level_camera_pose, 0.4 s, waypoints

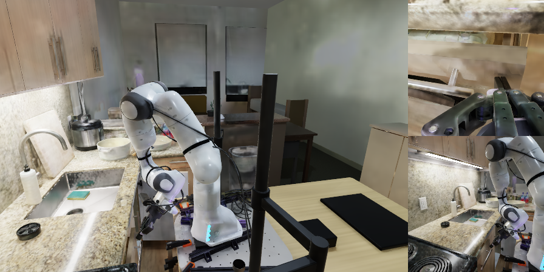R -302 758 880, -55 72 -42, -39 23 89, 1. Camera 673, 0 29 96, 100 0 0
R424689470445572458461523589001

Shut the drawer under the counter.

R412689468432558455457519588000
